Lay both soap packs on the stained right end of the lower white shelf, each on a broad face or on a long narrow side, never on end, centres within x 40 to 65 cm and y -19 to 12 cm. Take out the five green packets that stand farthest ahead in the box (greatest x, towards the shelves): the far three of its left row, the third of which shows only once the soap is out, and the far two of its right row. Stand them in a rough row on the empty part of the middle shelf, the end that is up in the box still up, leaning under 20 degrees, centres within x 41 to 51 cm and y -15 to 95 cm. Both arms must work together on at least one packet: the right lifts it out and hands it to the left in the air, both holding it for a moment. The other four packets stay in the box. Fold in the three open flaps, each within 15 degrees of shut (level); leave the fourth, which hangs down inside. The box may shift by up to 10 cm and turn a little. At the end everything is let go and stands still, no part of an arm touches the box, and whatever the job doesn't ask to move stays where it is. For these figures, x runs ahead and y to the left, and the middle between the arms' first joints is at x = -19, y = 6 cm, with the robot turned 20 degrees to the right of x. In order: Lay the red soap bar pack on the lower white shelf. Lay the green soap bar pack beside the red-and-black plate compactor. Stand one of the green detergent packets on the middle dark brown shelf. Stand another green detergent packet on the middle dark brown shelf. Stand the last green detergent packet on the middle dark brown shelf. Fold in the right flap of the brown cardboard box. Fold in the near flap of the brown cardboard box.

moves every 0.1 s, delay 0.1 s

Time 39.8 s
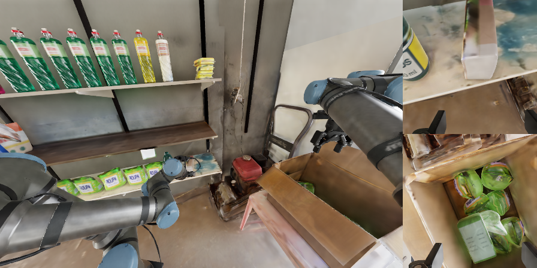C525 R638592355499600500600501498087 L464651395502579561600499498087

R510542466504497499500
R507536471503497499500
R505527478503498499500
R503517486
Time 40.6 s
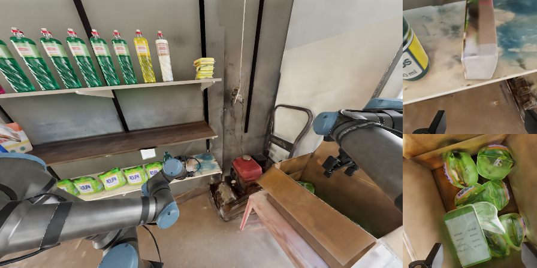C525 R641608342500600505600500502087 L464651395502579561600499498087

hold
R501506502500500499500
R502524508499501497500
R503549516498503494500
R501572520498504492500
R499586519499504490500
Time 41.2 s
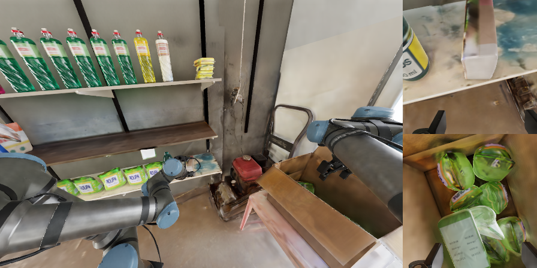C525 R642622347506600504600494499087 L464651395502579561600499498087

R496590513499504489500
R494586506500504489500
R492575499500504490500
R493559495501503491500
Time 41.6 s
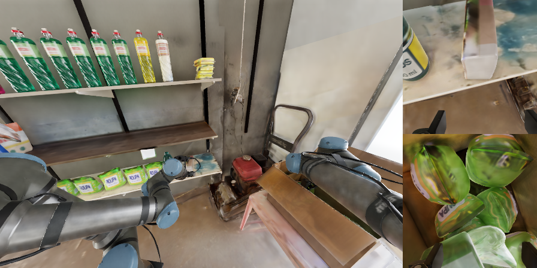C525 R640653350519598503598481494087 L464651395502579561600499498087

R495537495501502494500
R498516497501501497500
R500504499
hold
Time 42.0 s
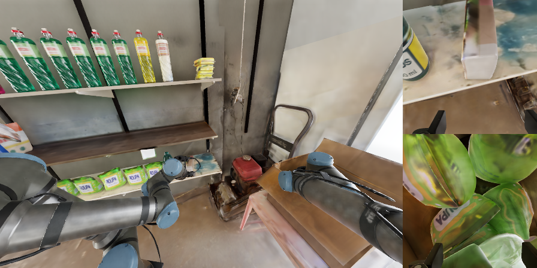C525 R639662349525597503597476492087 L464651395502579561600499498087

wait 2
R502500494
R504500489
R505500485
R505500484
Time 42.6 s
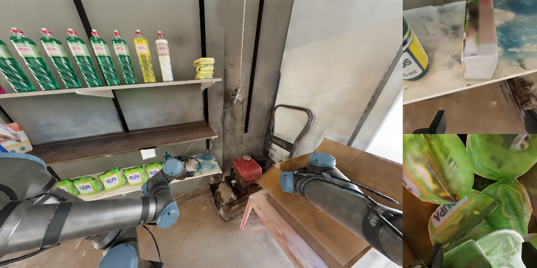C525 R640663346525597503597475492087 L464651395502579561600499498087

R505500484
R506500483
R507500484
R507500485
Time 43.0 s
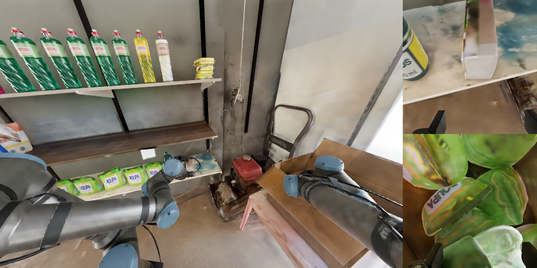C525 R642662340525597504597475492087 L464651395502579561600499498087

R510500493
R513500500
R514500505
R511500500
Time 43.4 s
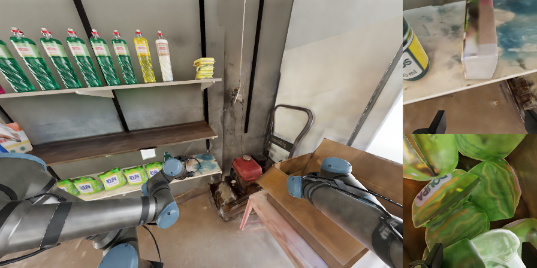C525 R646663339525597503597475492087 L464651395502579561600499498087

R508500495
R505499494
R504500494
R505500497
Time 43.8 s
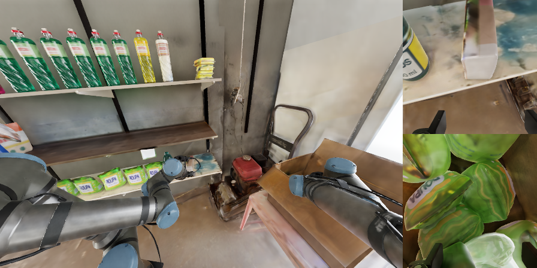C525 R648662338525597504597476492087 L464651395502579561600499498087

R509500499
R513500501499500498500
R515499502
R516499502500500497500
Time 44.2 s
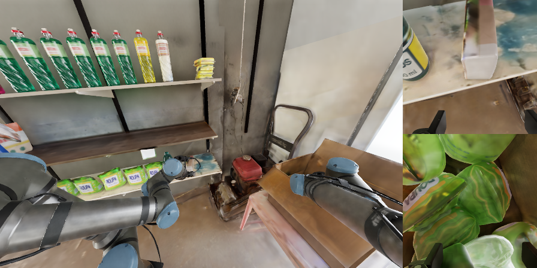C525 R651662339526597504596475493087 L464651395502579561600499498087

R516499501
R515499501500500497500
R515499500
R515499500499501497500
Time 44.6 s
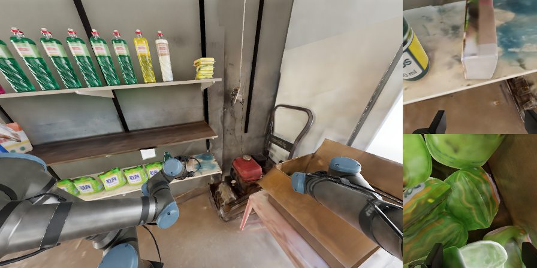C525 R656662340528596505596472493087 L464651395502579561600499498087

R516499499
R513498502500500498500
R511497505
R505492507
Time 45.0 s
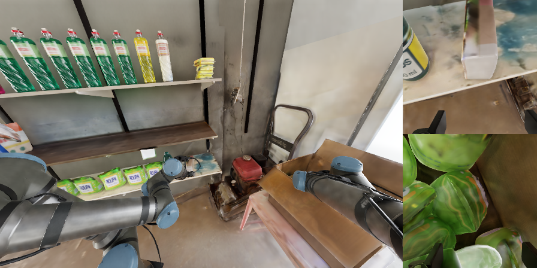C525 R661661340530595504595470492087 L464651395502579561600499498087

R501487508
R498487506
R496487504
R494486502
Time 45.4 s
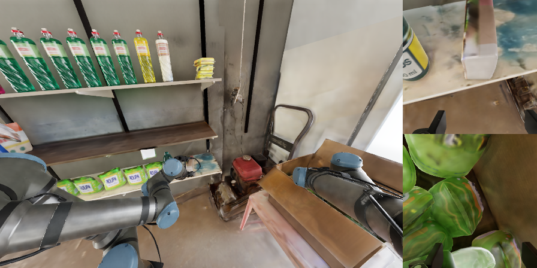C525 R660658343530595504595470492087 L464651395502579561600499498087

R492484501
R492484501
R492484500
R492484500
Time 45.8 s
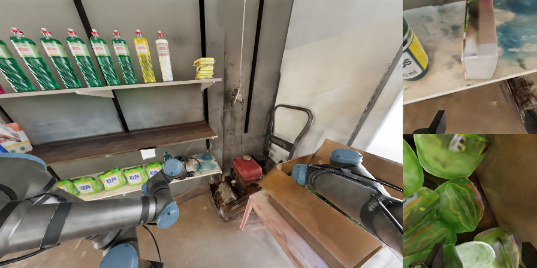C525 R658652343530595504595470492087 L464651395502579561600499498087

R494486501
R497492501
R499496501
hold
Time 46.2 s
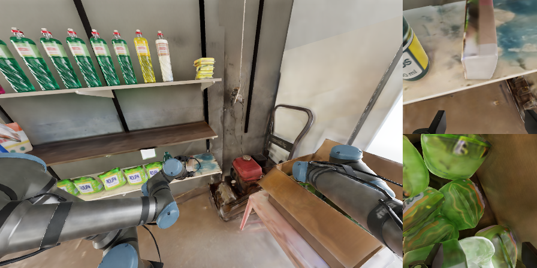C525 R656649343530595504595470492087 L464651395502579561600499498087

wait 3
R499501498498500501500
R497504491494498506500
R493509481488495512500
R488511471485493519500
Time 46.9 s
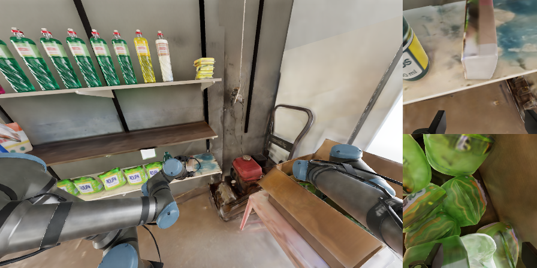C525 R655650340524597499597476497087 L464651395502579561600499498087

R484509465483492524500
R480504463484493528500
R478499464486494528500
R478495469490496526500
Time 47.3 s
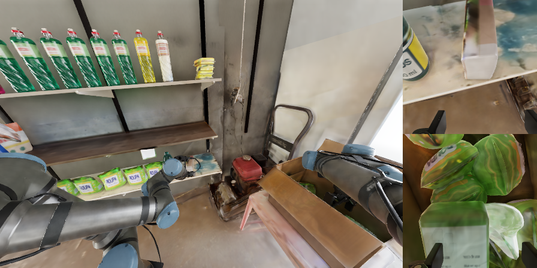C525 R648652327493598479599509507087 L464651395502579561600499498087

R482493476493498522500
R489494486496499515500
R495497494498500507500
hold
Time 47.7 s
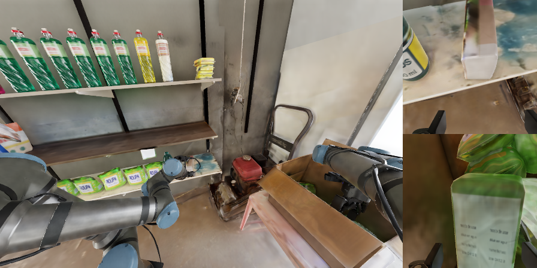C525 R643650320474593473595529508087 L464651395502579561600499498087

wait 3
R501506500
R502511500500501500500
R502513500
R501512500500502500500
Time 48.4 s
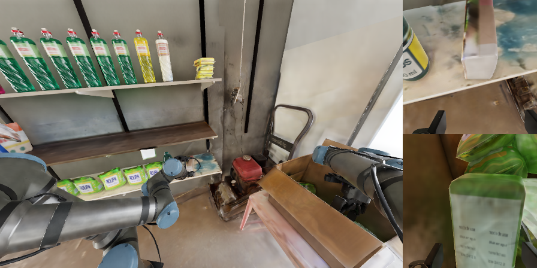C525 R644653321473593473595530507087 L464651395502579561600499498087

R500512500
R500511500
R499510499
R498509499
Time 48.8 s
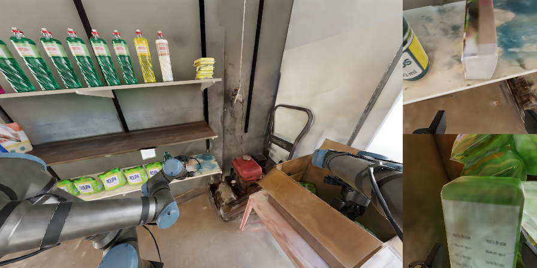C525 R644656321473593474595529506087 L464651395502579561600499498087

R497508499
R496504500
R494502500
R495501500
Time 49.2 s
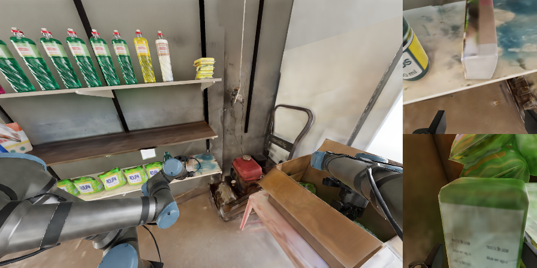C525 R643658320473593473595530506087 L464651395502579561600499498087

R496502500500500495500
R497504500501500490500
R498504499501500491500
R499504499501500491500
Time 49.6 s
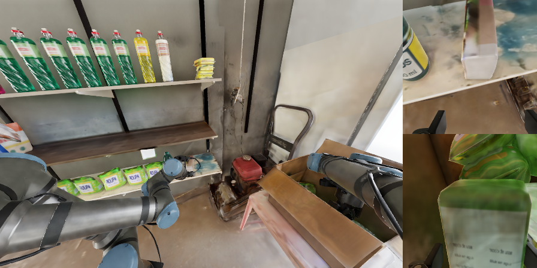C525 R642659321481595474598521506087 L464651395502579561600499498087

R500504499500500490500
R500505500501500488500
R500503500501500491500
R500503500501500494500
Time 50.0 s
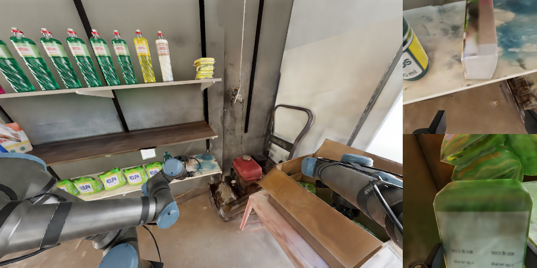C525 R642660320492597475599509506087 L464651395502579561600499498087

R499503500500500495500
R500504500500500495500
R499503500500500495500
R500503499500499496500
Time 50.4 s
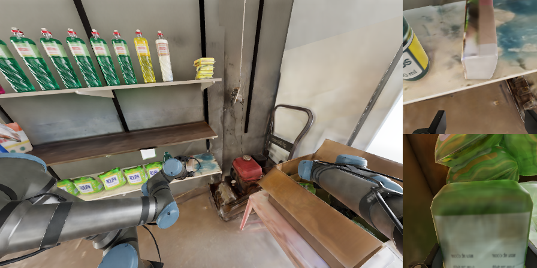C525 R642661321499597475600503506087 L464651395502579561600499498087

R500503499500499497500
R500503499
R499503500
R499503500
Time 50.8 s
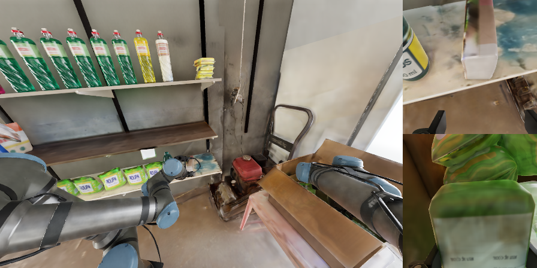C525 R642662320501597475600500507087 L464651395502579561600499498087

R499503500
R500504500
R500504500
R500504500
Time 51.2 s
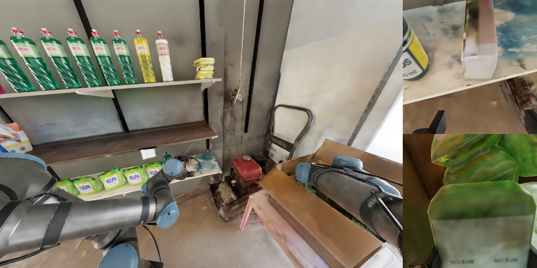C525 R642663321501597475600500507087 L464651395502579561600499498087

R499502499
R499502499
hold
hold
R500500500500500500460
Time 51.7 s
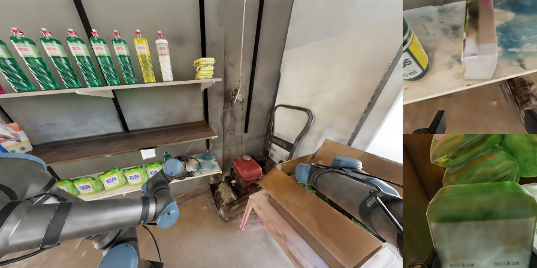C525 R642664320501597475600500507087 L464651395502579561600499498087

R500499500500500500460
R500499500500500500460
R500498500
R501494503
R502490506
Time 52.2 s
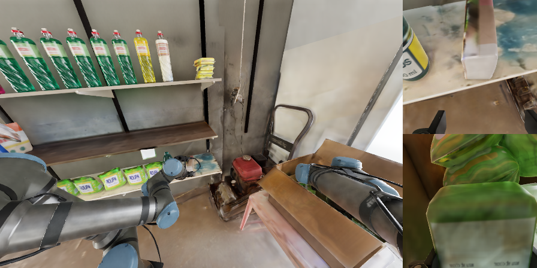C525 R642664320501597475600501507087 L464651395502579561600499498087

R503486509
R503485508
R503484508
R503483508
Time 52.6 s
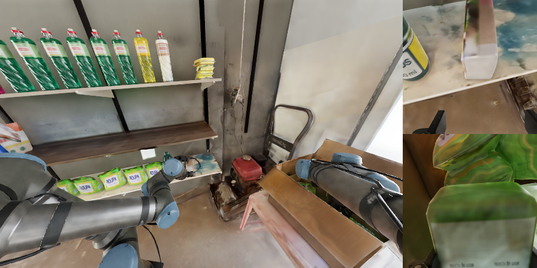C525 R642659323501597475600501507087 L464651395502579561600499498087

R503484508
R502487506
R501493504
R501497502
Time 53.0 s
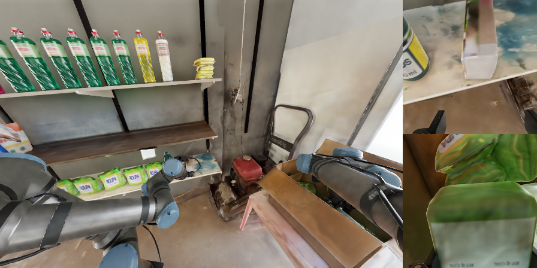C525 R643654325501597475600501507087 L464651395502579561600499498087

R501498502
R501498501
R501498501
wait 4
R500497503
R499489510500501500490
R498476522501502500490
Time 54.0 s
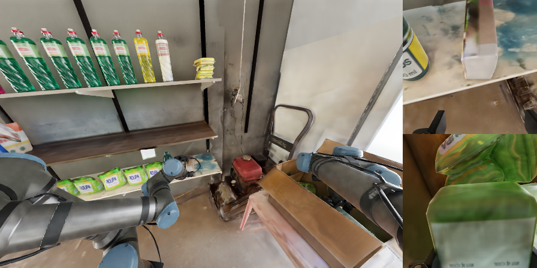C525 R643653326502597475600500507087 L464651395502579561600499498087

R496463533501503500490
R493452541501503500490
R489442546500504500490
R485434549500504500490
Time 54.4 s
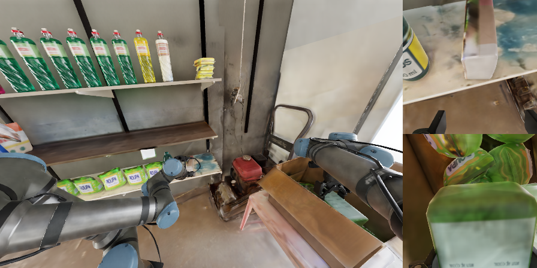C525 R641636339501597476600500503087 L464651395502579561600499498087

R481428549500505500490
R476425545500504500490
R472424540500505500490
R469425535500505500490
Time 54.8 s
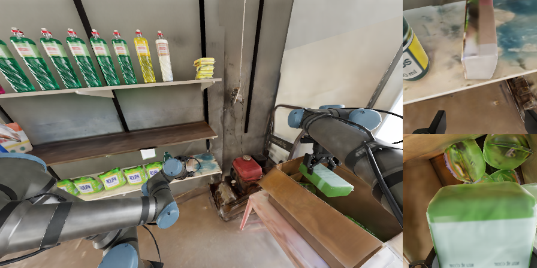C525 R633609356500597476600500497087 L464651395502579561600499498087

R468429528500505500490
R468434522499504500490
R470441515499504500490
R473449510499504500490
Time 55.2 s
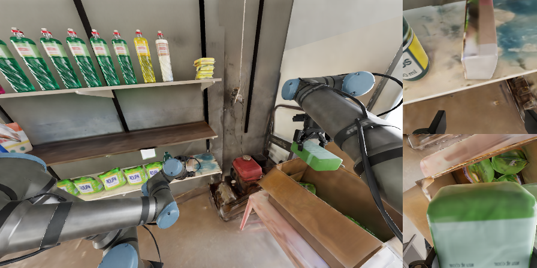C525 R622584365498597476600500491087 L464651395502579561600499498087

R477459505500503501490
R482470503
R489482502500501500490
R494493501
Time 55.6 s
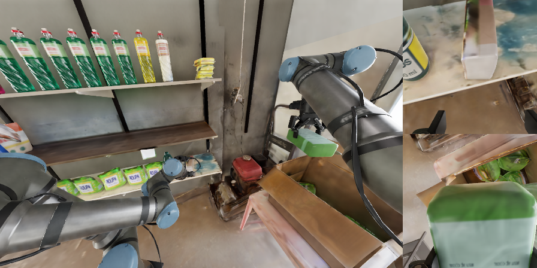C525 R616572366497597476599500489087 L464651395502579561600499498087

R498499501
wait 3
L507496502501500499500
L528486506504500494500
L559470512507500486500
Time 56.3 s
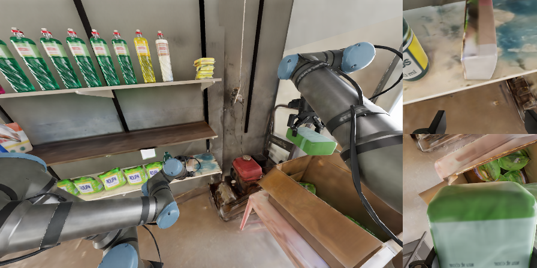C525 R615571366497597476599500488087 L466649396503578562600498498087

L590455513509501477500
L614441510509501469500
L632431500508502463500
L644422488506503459500
